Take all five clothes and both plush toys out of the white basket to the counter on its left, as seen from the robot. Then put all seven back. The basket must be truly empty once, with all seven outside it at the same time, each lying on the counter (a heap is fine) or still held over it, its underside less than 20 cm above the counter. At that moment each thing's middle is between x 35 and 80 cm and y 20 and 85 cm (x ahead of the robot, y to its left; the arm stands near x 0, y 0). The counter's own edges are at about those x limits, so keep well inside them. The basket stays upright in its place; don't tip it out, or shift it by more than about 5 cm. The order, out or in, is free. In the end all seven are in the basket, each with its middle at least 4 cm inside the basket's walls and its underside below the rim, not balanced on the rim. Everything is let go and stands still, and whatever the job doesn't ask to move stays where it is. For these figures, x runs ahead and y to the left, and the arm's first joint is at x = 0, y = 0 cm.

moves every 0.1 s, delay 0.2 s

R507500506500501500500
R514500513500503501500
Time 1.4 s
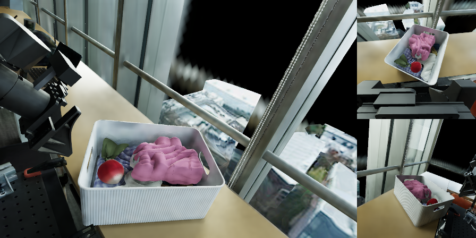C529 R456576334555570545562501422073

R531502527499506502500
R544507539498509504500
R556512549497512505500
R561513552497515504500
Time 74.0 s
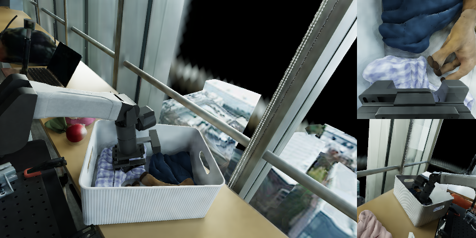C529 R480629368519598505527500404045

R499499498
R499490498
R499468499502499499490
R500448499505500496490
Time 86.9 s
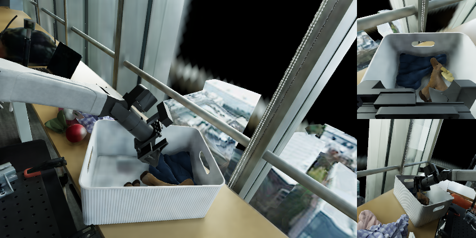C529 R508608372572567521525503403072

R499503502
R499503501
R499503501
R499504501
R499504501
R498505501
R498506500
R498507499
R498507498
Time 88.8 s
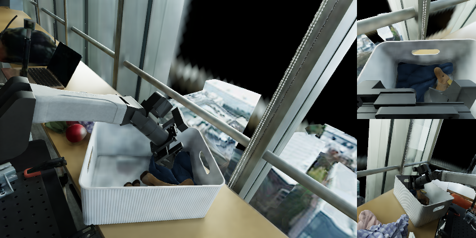C529 R522614377573565520523503403072

R508539506
R510525507503498498500
R508527506503498499500
R505528505
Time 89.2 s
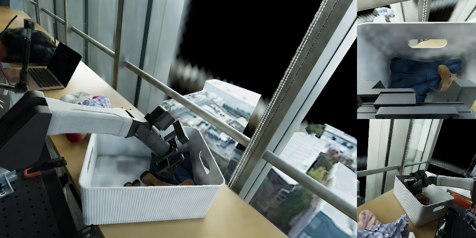C529 R524624376572568518524501403072

R504529504
R503528503501498502460
R501527501500498502460
R500524500500498503460
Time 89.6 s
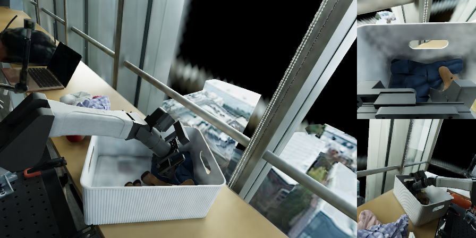C529 R525626378573565520524502403059

R501511501501499501462
R501509501501499501468
R501509501501499501469
R501509501501499501470
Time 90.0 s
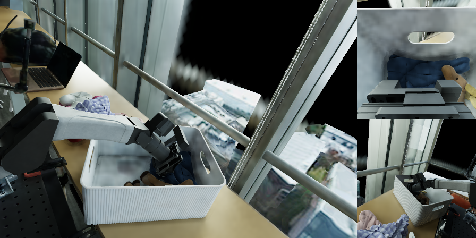C529 R525630378572567519525501403031

R501508501501499501470
R501508501
R500508501
R500508501
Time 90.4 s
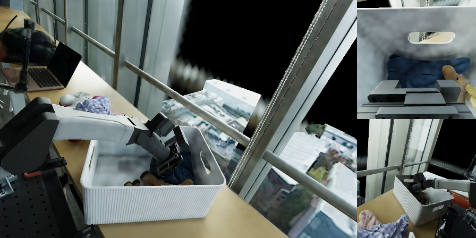C529 R525630378571567520525502403030

R500508501
R500508501
R500508501
R500508501
R500508501
R499507500
R499507500
R498497501500500500490
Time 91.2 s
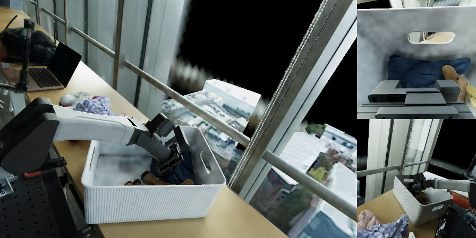C529 R526630378572567521525503403030

R498487502501500499490
R497467504502499497490
R497448507504499494490
R496428509506499491490
R497409510508498488490
R495389509510498486490
R494374510512498484476
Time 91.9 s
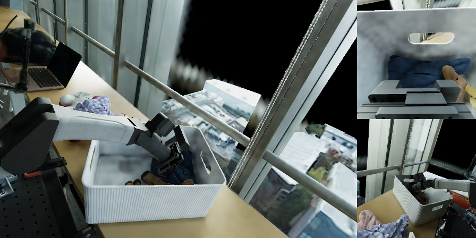C529 R525628378572566522526503404025

R485364502512497486476
R476359494511496489476
R465360482509494492490
R457364474508493494490
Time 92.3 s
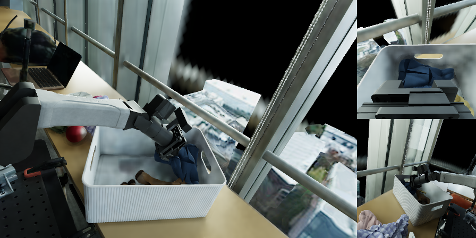C529 R524605380576558529529509405024

R457377471508494494490
R458391470507494494490
R467416473505496495490
R473437475503497496490
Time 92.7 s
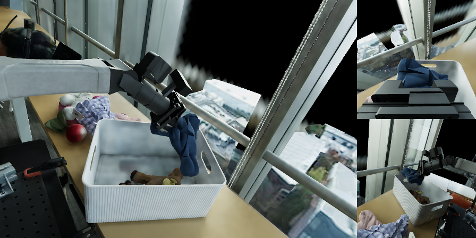C529 R516578377576554538535515408024

R480456481501498498490
R483463485
R485461486501499496490
R488457488502500494490
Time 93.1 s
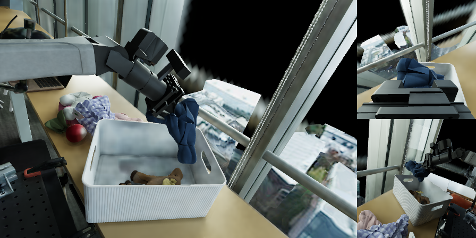C529 R512569373573554541538518409024

R490455489503500493490
R491454489503501492490
R491454490504501492490
R493455491504501492490
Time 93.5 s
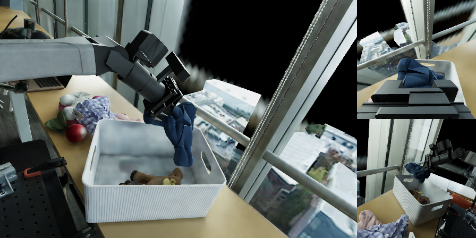C529 R510570372572556540538517409024

R495462493504501493490
R498477496503501495490
R500495498
R503509501
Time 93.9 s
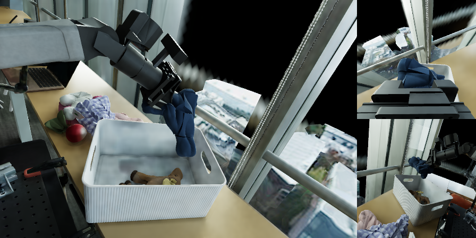C529 R508556370576548544540519410024

R505516502
R505516502
R505515502
R505514502
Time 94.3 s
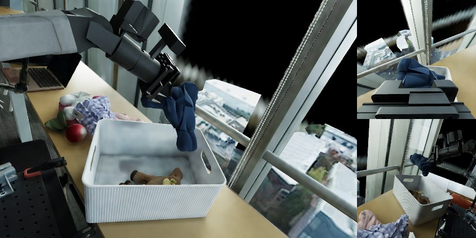C529 R507554370576547544540519410024

R505511502
R504510502
R504509502
R502507502
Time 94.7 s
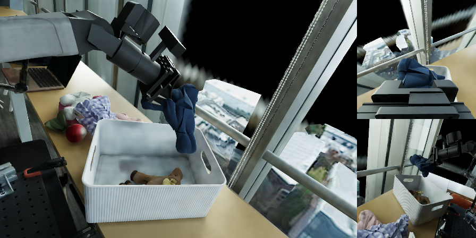C529 R508556370576548543539518410024

R501504501
hold
R500497500
R500497500
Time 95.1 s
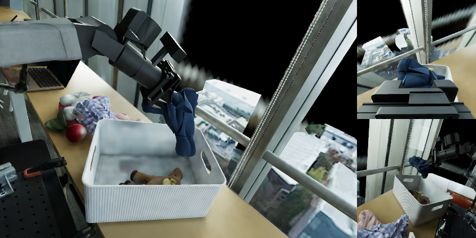C529 R509558370576549542539518410024

R500497500
R500498500
R493494506500498500490
R486490511500495499490
R470482523500490498490
R455474533500486496490
R435467547500480495490
R421460553500476494490
R414457550501474494490
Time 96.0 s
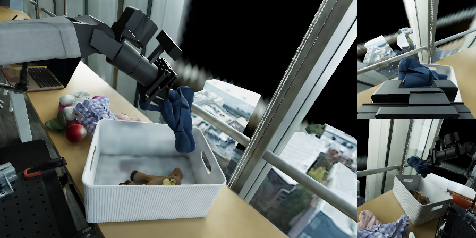C529 R502558379573549548547516413024

R412457544501473494490
R412461539501473494490
R412467537500473495490
R413480539499473495490
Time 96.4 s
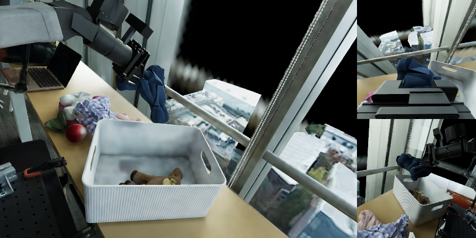C529 R478553398561547564567512427024

R414490542498472496490
R422505544497473496490
R431519548496475497490
R447539551495478498490
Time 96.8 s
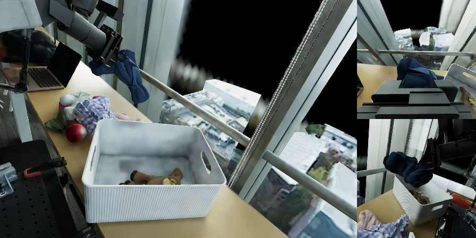C529 R453552413545546577584508447024

R459558556493480498490
R466567555494482498490
R469564553496483498490
R472554545499485498490
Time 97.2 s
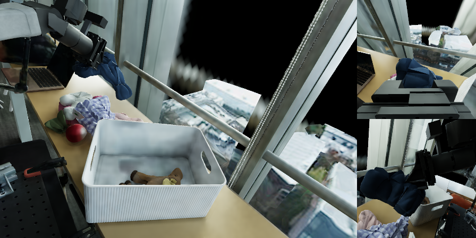C529 R439570428531553579593503462024

R475549540500487498490
R481547530499490499490
R485549523497492500490
R488549517496493501490
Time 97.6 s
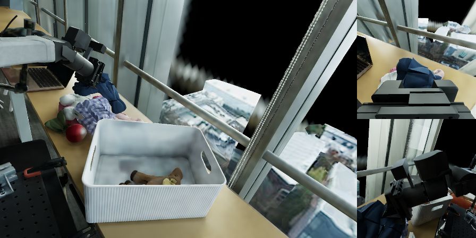C529 R434591439524557579596500471024

R489549513496494502490
R489537510498494502490
R488530507499494502490
R487524503498495502535
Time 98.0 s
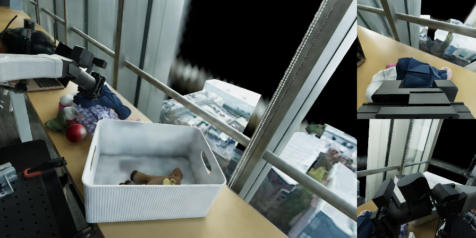C529 R434604443523559577596499472024

R487522500497495502535
R487519499496495502533
R486519498496495502512
R486518497495495502500
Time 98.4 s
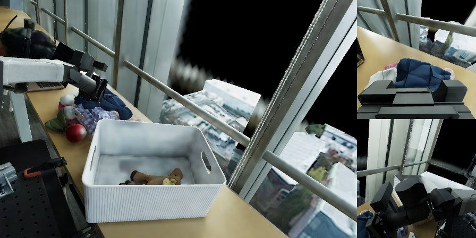C529 R435607445523557579596499472060

R486519496494495503500
R487516496495495503500
R488514496495496502500
R491512496495497502500
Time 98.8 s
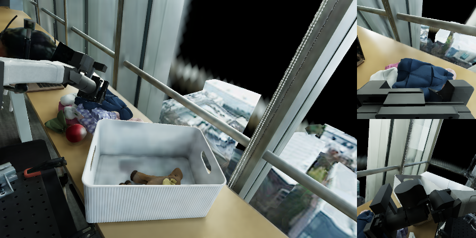C529 R434608445521557579597500474059

R493511496496498502500
R495509496496499502500
R499503497
R500501497
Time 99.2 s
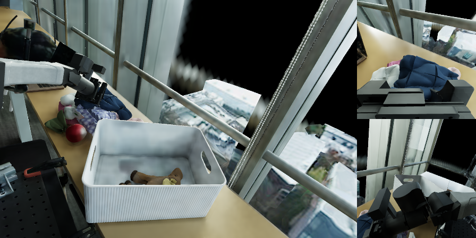C529 R431611445518559578597500477059

hold
hold
hold
R501498500
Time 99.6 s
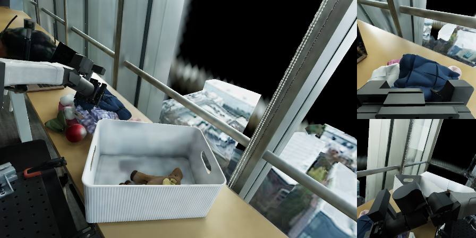C529 R431611444518561577597500477059

R501498501
R501498501
R501498501
R501498501
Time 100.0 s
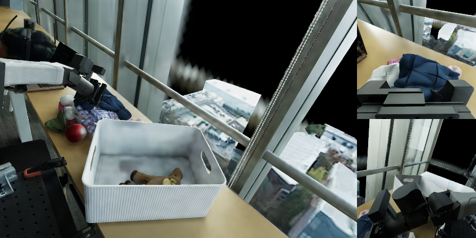C529 R431612444518561577597500477059

R501498501
R501498501
R501498501
R501498501
R501498501
R501498501
R500488498
R499479496
R500457488
R500435481502502500500
R514419466502508502500
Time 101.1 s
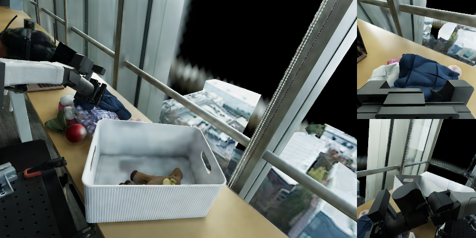C529 R431611443517563576597500477059

R528404453504514503500
R547401442506522504494
R564408434506529506494
R576431425503535507500
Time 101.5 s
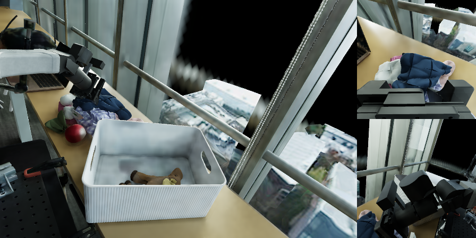C529 R432597433518568571596504472055

R576455420499537509500
R570474418496537510500
R564481418496537510500
R562479419499538508500
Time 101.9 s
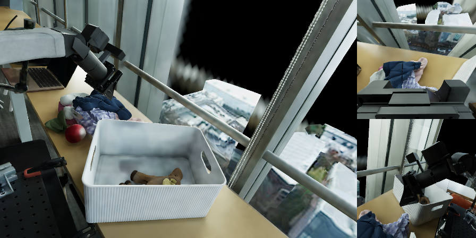C529 R454584415534569564583510445052

R563472419502538506500
R564467419505539503500
R565467419506540501500
R562474423507540499500
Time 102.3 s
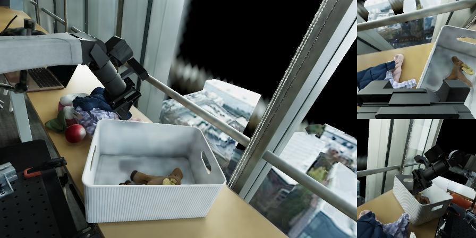C529 R477587389545579541553513416052

R558480428507539499500
R545501443504535501500
R533522455500531505500
R518540474497525508500
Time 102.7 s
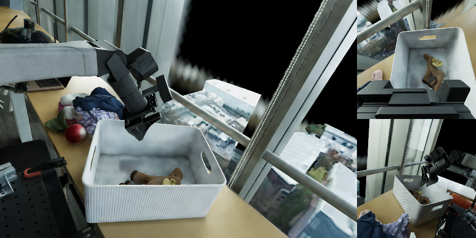C529 R496587367554581523518516403052

R508556487495519511500
R503549493495514509500
R503531494496511504500
R505508495499508499500
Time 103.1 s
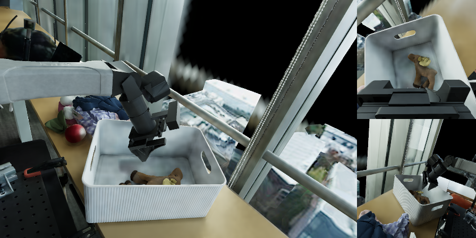C529 R499604361547588509498511401052

R506496497501506496500
R506494497501505496500
R506494497500504496500
R506494497500504496500
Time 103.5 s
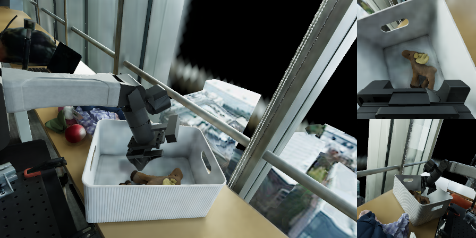C529 R499607361545589506493510401052

R506494497500503496500
R505494498501503497500
R504495499501502497500
R504494500501501497500
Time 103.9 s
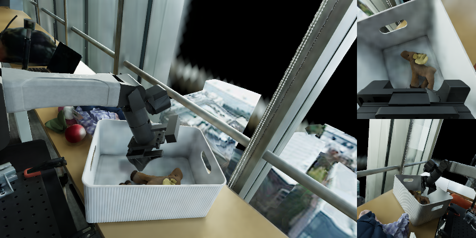C529 R499607360546589504491509401052

R504493501
R504490502502500497500
R503490502502500498500
R502491502
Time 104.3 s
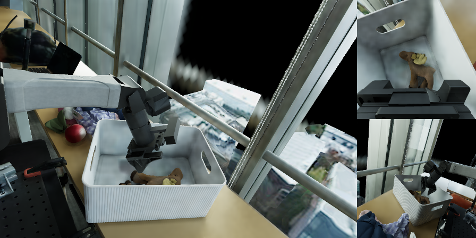C529 R500608360546589502490508401052

R502491501
R502491501
R502492501
R501493501
R499496500
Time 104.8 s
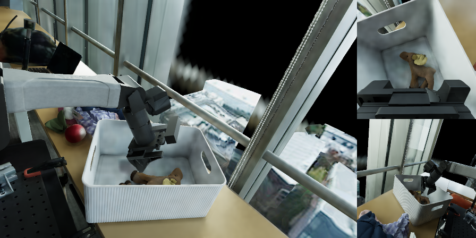C529 R500607360548588503490509401052

R499498499
R498500499
R498501499
R498501499
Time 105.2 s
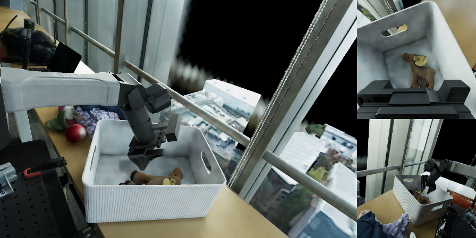C529 R501606360548587504490510401052

R498501499
R498501499
R498501499
R498502499
R498502499
R498502499
R501508505504502502500
R503514510508505503500
R504525514509507505500
R506536516508507506500
R506547512505505507500
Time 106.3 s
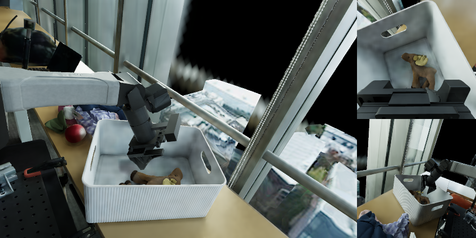C529 R500605362548588506487513402052

R506558509501503508500
R506564505498502508500
R505566502497501509500
R505562501497501507500
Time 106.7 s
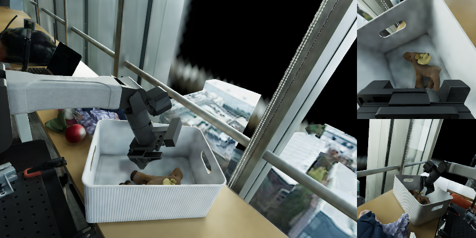C529 R501611364545589507482516403052

R505558500498501506500
R506553500499501504500
R505552500499501504500
R504547500499501504500
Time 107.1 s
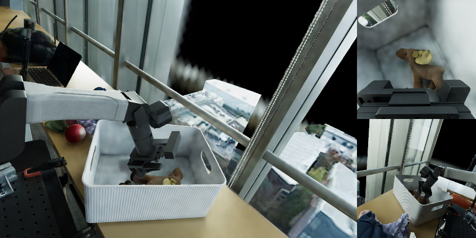C529 R501620364541591505481513403052

R503542500499501504500
R502537499499501504500
R502535499499500504500
R501536498499500504500
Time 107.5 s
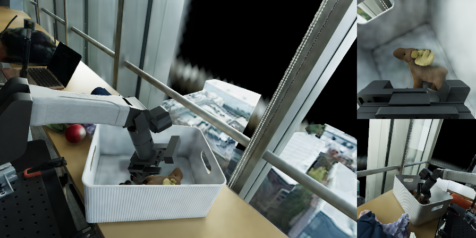C529 R501623364541591505481514403052

R501536498499500504500
R500533497498500504500
R499524498498500503500
R499510500
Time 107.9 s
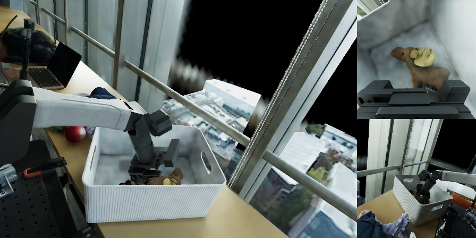C529 R502628364540592504481513403052

R500503501
R500503501500500500460
R500503501500500500460
R500503502500500500460
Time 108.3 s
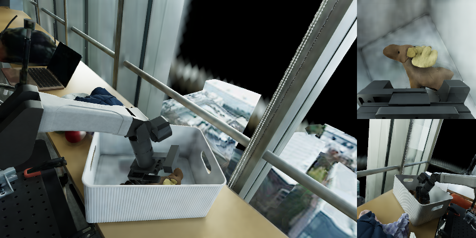C529 R502631364539592503480512403046

R499503501500500501470
R499503501500500501470
R499502501500500500470
R499502501
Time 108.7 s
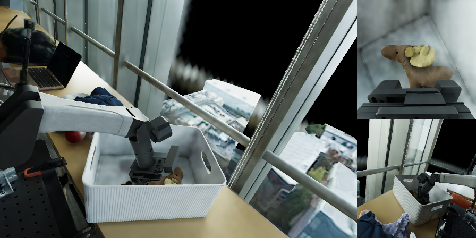C529 R502631364539592503480512403030

R499503501
R499502501
R499502501
R499502501
R499502501
R500502501
R500502501
R498491499
R497480499
R496456499503499498490
R495432499505499496490
R499404503512497490490
R504377508518496484490
R509365512522495479490
R510367511523495478490
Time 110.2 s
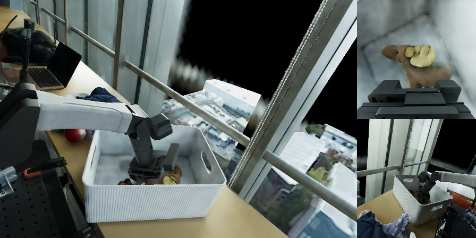C529 R501623365538592508481517403030

R509393509519496480490
R508417507515496483490
R505440503509496488490
R502453500506497491490
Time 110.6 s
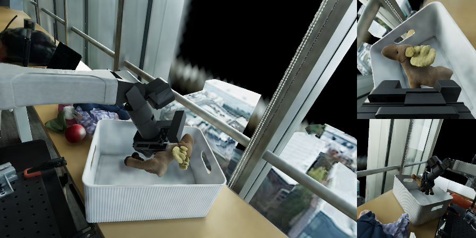C529 R503597369551583525487536408030

R502455498505498491490
R502457496504498491490
R502457496504498491490
R502457496504498491490
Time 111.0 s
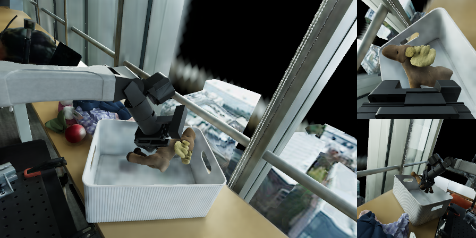C529 R503596370551582528488538408030

R502458497504499491490
R501461498504499492490
R501470499503500494490
R501486500501500497490
